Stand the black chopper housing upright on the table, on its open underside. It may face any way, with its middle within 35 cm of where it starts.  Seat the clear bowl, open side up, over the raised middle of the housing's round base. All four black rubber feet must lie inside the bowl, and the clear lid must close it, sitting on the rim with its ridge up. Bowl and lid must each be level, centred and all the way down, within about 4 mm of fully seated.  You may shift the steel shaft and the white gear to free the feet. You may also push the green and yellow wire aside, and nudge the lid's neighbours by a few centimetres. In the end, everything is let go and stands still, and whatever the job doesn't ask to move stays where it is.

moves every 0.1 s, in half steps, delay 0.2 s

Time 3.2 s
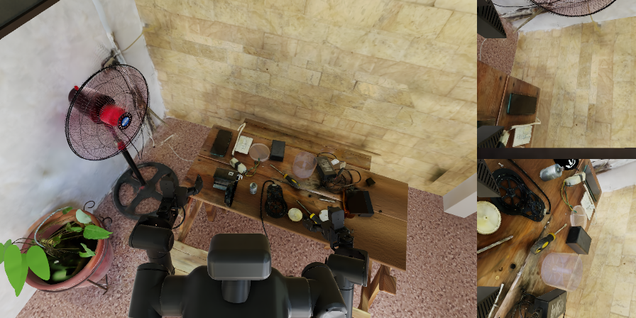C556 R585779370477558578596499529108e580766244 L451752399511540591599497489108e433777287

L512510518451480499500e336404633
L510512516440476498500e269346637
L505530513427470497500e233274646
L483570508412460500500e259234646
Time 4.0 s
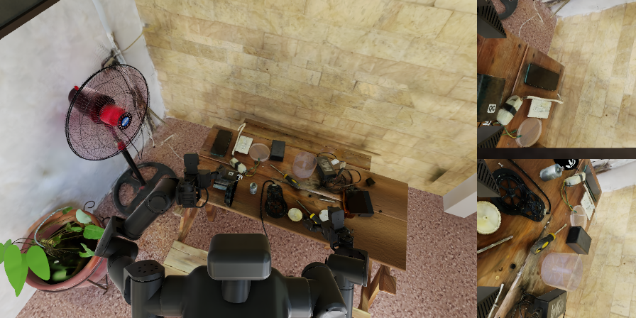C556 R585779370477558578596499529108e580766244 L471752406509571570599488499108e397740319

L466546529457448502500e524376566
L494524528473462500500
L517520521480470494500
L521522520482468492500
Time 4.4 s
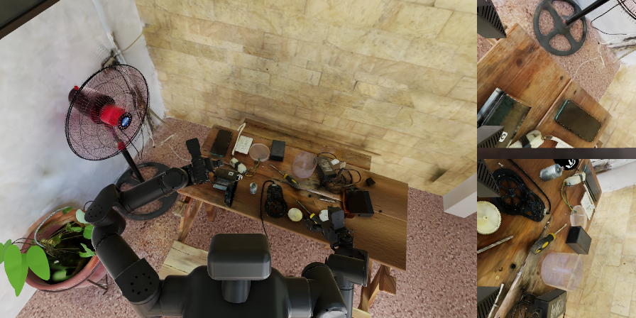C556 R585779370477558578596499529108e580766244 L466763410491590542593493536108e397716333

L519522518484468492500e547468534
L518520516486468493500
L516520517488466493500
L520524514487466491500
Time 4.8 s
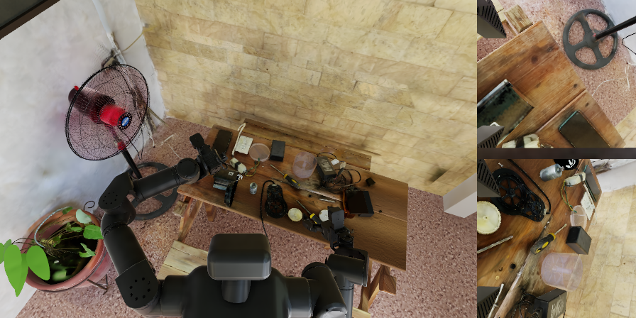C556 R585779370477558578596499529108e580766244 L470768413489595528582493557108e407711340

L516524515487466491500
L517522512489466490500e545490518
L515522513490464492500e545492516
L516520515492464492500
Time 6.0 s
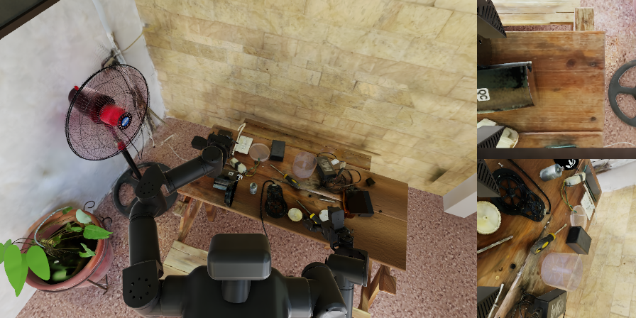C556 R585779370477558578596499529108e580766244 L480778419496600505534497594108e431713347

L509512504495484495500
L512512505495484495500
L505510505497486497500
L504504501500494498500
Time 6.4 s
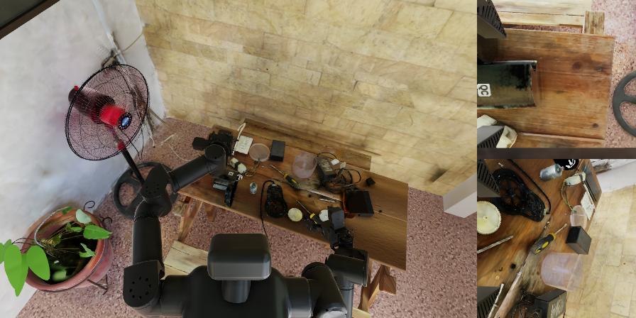C556 R585779370477558578596499529108e580766244 L481781420499600501523499597108e435714348

hold
hold
hold
L500532500500502500500
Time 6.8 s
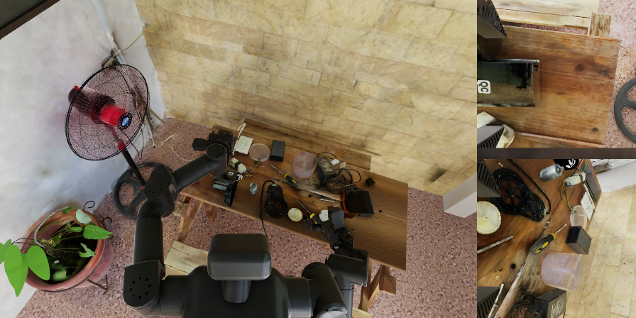C556 R585779370477558578596499529108e580766244 L482781420500600501522499598108e437715348

L500562500498504500500
L497578497
L499576496
L499576496e514550489
L499550496e510540489
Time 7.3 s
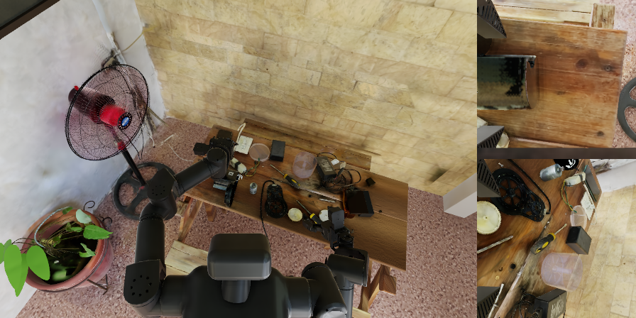C556 R585779370477558578596499529108e580766244 L482794420500600501523499597108e439720347

L503538493
L502532500
L500528500
L500518498
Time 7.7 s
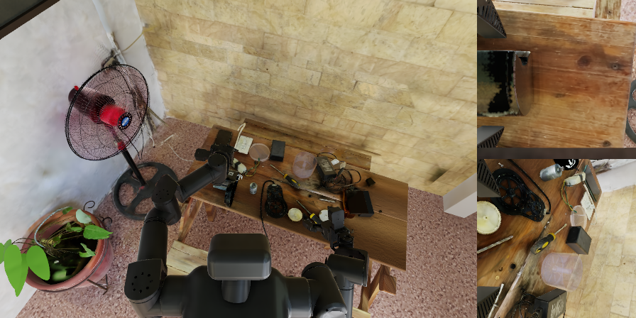C556 R585779370477558578596499529108e580766244 L482804420500600500523500597108e441726345

L500508500500502500460
L502504500500502500460
L500500500500500500460
L498500500500500500460
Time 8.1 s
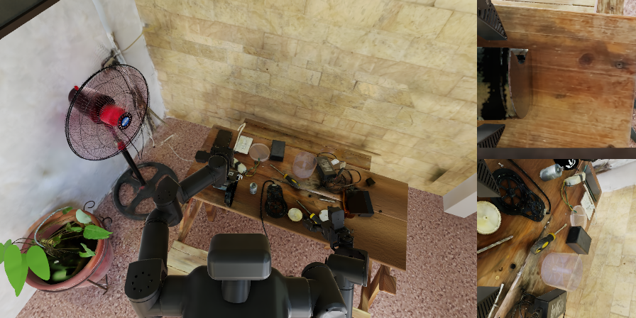C556 R585779370477558578596499529108e580766244 L482805420500600500524500597090e442727345

L500502498500500500460
L500502498500500500460
L500502498500500500460
L500476500505506505490
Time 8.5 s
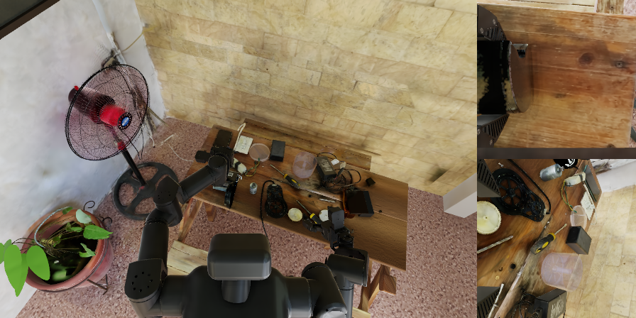C556 R585779370477558578596499529108e580766244 L482805420500600500524500597080e441727345

L500450500511512512490
L507446503515520519490
L511460504518524524490
L510474500517524527490
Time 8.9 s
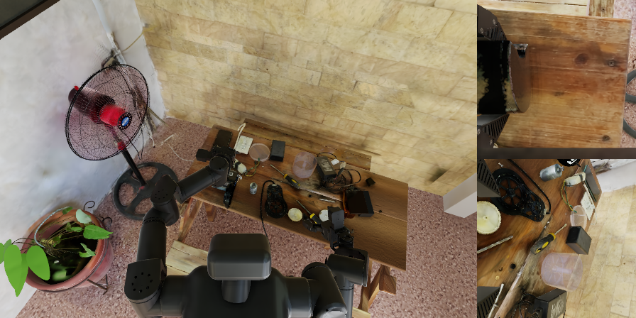C556 R585779370477558578596499529108e580766244 L482798420492599507531496595080e439725346

L512476499516526525490
L515478501516526525490e506464509
L512480499517526527490e511458510
L509476504519526528490
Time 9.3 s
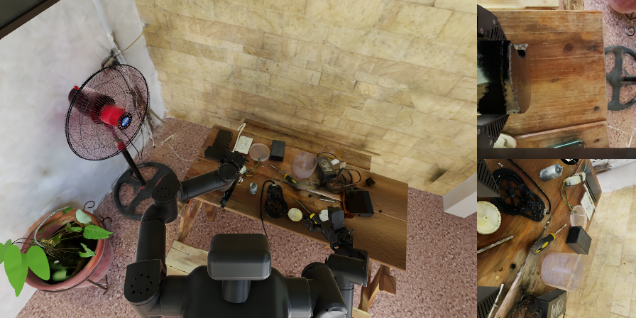C556 R585779370477558578596499529108e580766244 L484795420477595520548493587080e439721347

L509480502519526526490
L510484500519526526490
L512484499520524524490e517472504
L512486499522524524490e519470504
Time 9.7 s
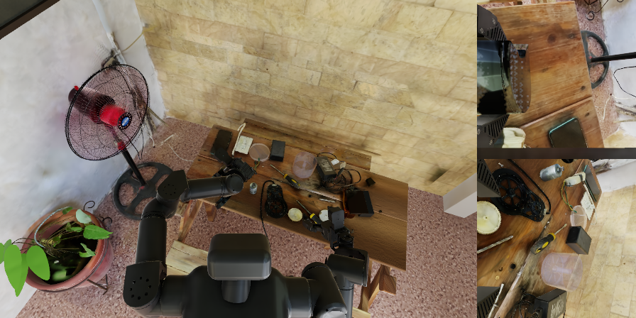C556 R585779370477558578596499529108e580766244 L485791421465585539565493576080e442716348

L511482504524526525490
L511486502524524523490
L512488499524524521490
L510490498525522519490
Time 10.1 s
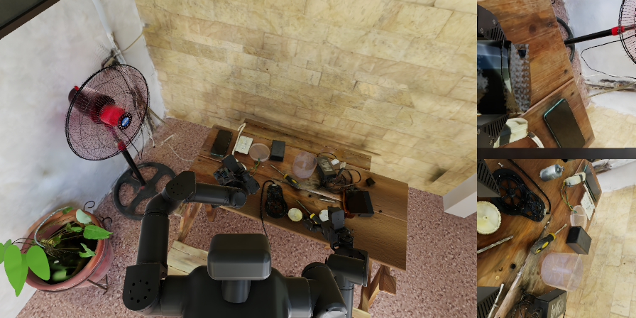C556 R585779370477558578596499529108e580766244 L488788421460571558578493562080e445713348

L510492498527522518490
L512494499527522518490
L510496500528522516490
L510498498530522513490
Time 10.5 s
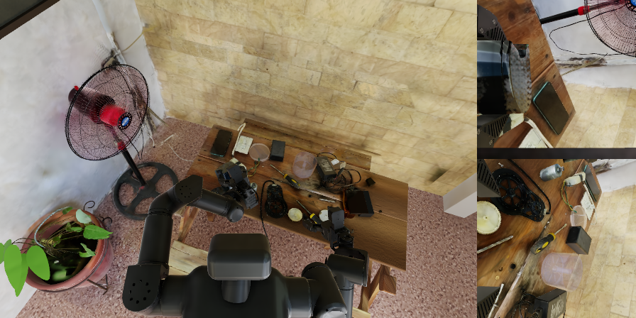C556 R585779370477558578596499529108e580766244 L490786421463553577588493547080e448714348

L507502496530520513490
L508502498529520511490
L506504499529520511490
L506504499530518513490
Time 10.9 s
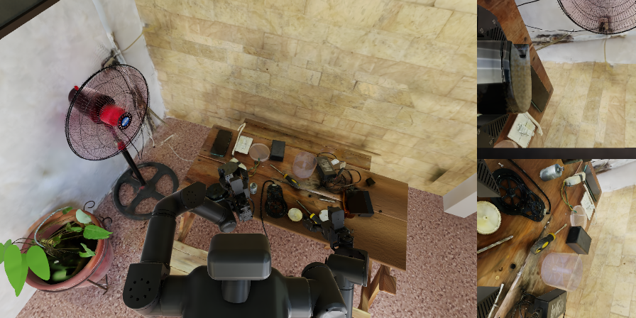C556 R585779370477558578596499529108e580766244 L493784421474530592595492530080e449721346

L506506499530518513490
L504508499523514511490
L500514498517508510490
L501512498516508508490e470558476
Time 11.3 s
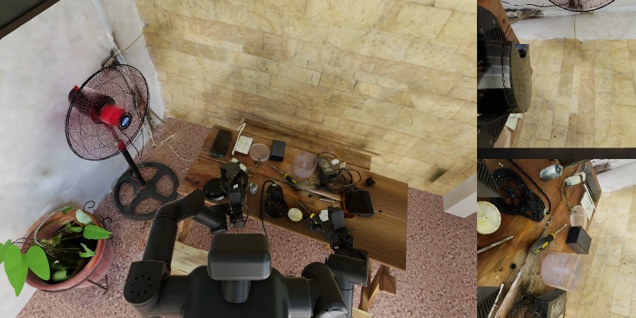C556 R585779370477558578596499529108e580766244 L495786421486510599599496514080e447731343

L500512498514508507490e467558475
L488512503
hold
L502496501
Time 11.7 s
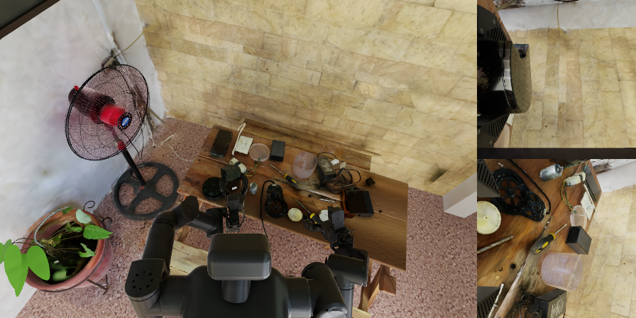C556 R585779370477558578596499529108e580766244 L495788421491501600600500509080e444739340

L502496501
L502496501
L502496501
hold
L500506502
L500514500
L500518498
L501514498e484530483
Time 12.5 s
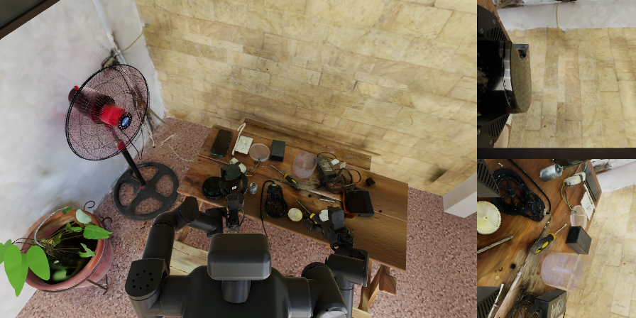C556 R585779370477558578596499529108e580766244 L495789421491500600600500509080e443741339

Re519490491 L500510500e477530483
Re522488491 L488512501
R506502499 L496504501500498500520
L498504499500498500520
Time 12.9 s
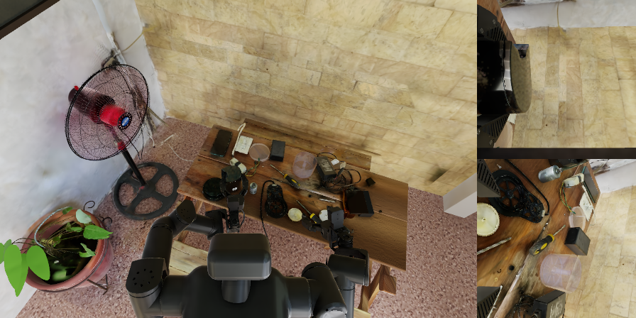C556 R584779370477558578596499529108e582766244 L496791421491500600600500509080e442744337

L498502499500498500518
L500502498500500500509
hold
hold
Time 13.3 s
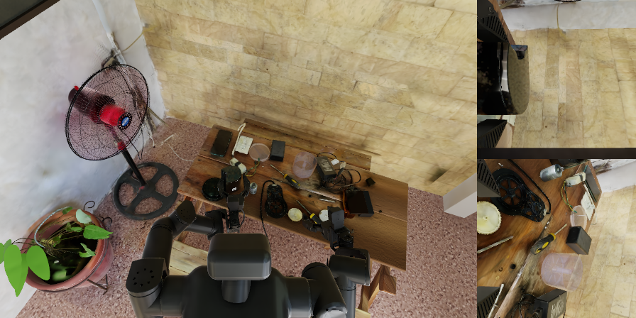C556 R584779370477558578596499529108e583765243 L496791421491500600600500509099e442745337

hold
hold
R506512517487508499460 L501492471
R510524535477516499460 L505484443
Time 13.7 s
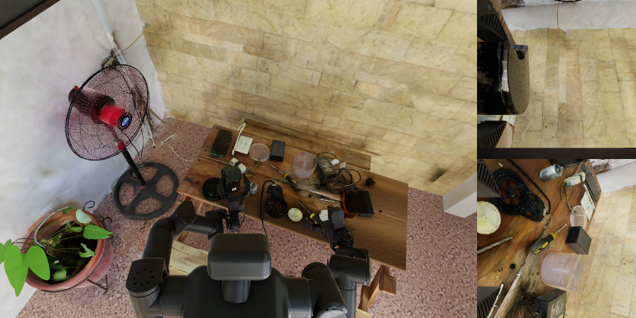C556 R585781370479560577596499527106e585766249 L495790420490500600600500510099e439746335

R499504537485508499460 L508488455e440534471
R499506539485510499460 L478494460493500496500
R508520541484514500460 L479482445491508498500
R500510533482510500465e602452572 L481490463494504499500e436512474
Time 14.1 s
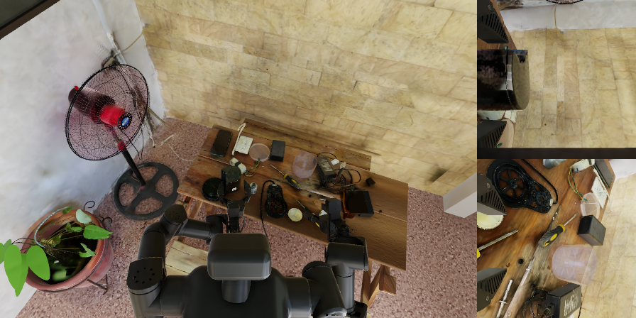C556 R587784375485569571598501519062e590767260 L496788411493500600600501507099e431749333

R510500514485508499478e596450547 L497494486e472518476
R515502519479512499490e590446569 L474494484494510499500
R520506530475518498500e574450595 L445490474488520503500
R519510537473518498500e562452598 L439490476489520505500e387466465
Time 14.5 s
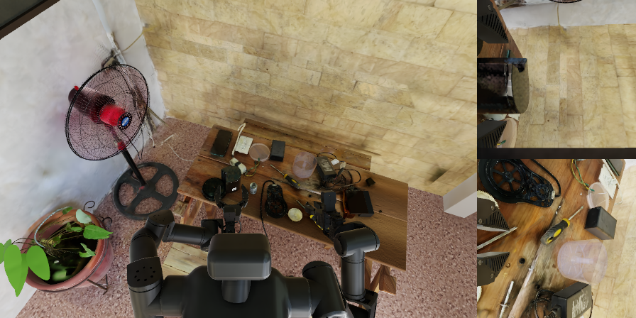C556 R586788380488574566599503515027e599763271 L493786405498504600600501502099e418748328

R518514541471520499500e560444597 L448486473488522503500e392466454
R516520543469520499500e560434588 L439486469486522501500
R513524536475514498500 L441484475488520503500
R509522531479512497500 L445486474489520505500
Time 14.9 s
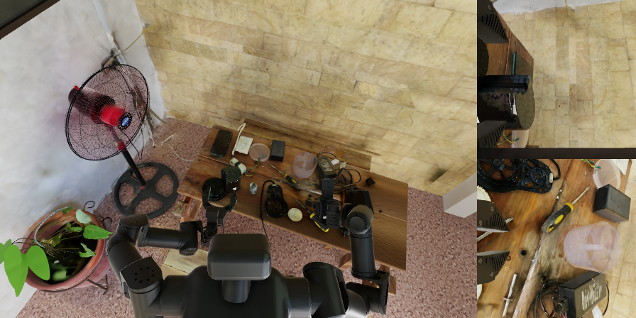C556 R589791387497586551600504500026e610754287 L478784399516514598599503483099e395739319

R504520534477512499500e522448567 L442486471486524503500
R504516534481512498500e519448563 L440486473488520503500
R512516534481512496500 L441484475491518504500e435448419
R506520534479512499500 L440486471489522505500e440448405
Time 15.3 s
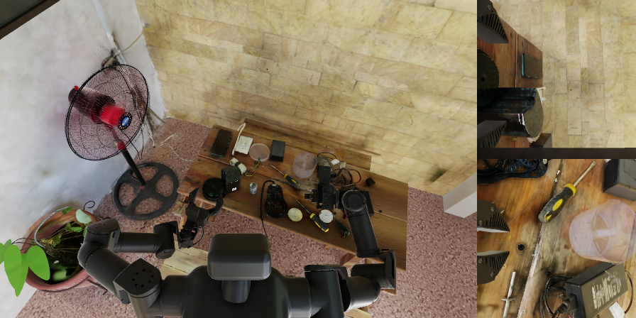C556 R591795393502592539600502491026e613746299 L468783394529522593595504469099e381728309

R504516534482512500500 L439486477488518503500
R497506521490506500500e499470537 L440482479488518503500
R496498509e513470511 L443482477490522502500
R502496501 L442482481493518504500
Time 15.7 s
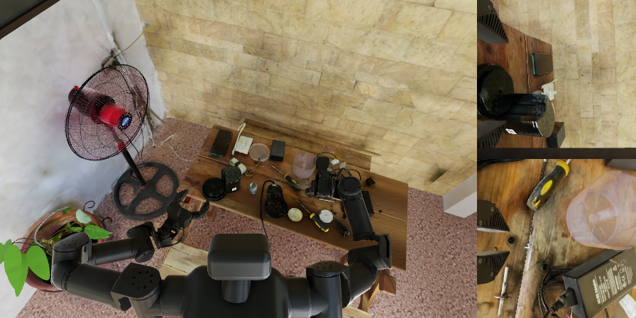C556 R591799398504596527599501483026e612741309 L457781388544532584588502453099e371718292

L463488490495508503500
R496498501 L472488494497506503500
R497498503 L477488489496512501500
Re512484499 L470490493496508501500
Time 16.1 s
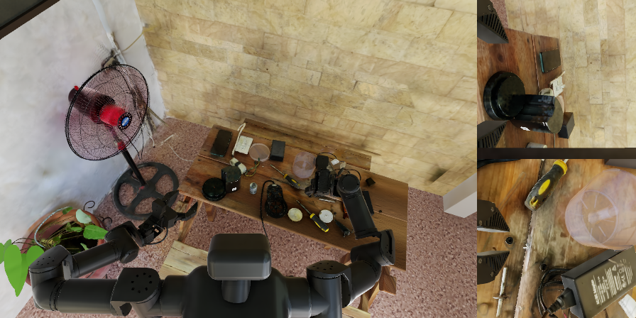C556 R592799398505596527599500483026e614738310 L449780384551537577583501444099e367713280

Re514482499 L472492496497506503500
L478494495496506501500
L481494498
L483496498499502502500
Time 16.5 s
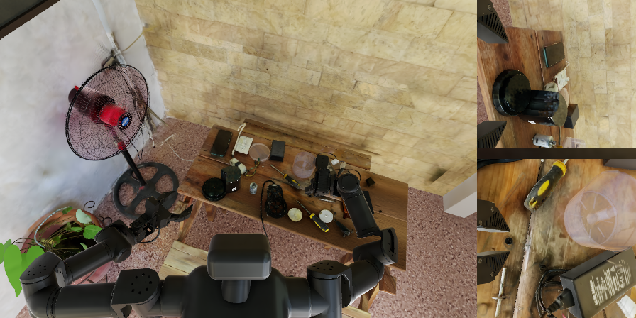C556 R592798398505596527599500483026e615736310 L444778382556540573579500439099e367711275

L487496497499504502500
L487494499498504500500
L485496497498504500500
Re510486498 L488496501
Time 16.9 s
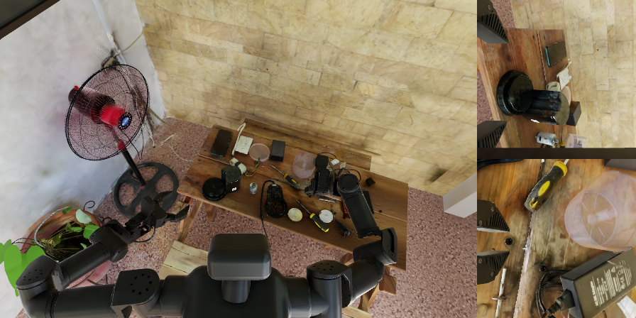C556 R592799398505596527599500483026e615736310 L442778381558542570578499437099e367710273

Re510486498 L495496503
L499498502
hold
hold
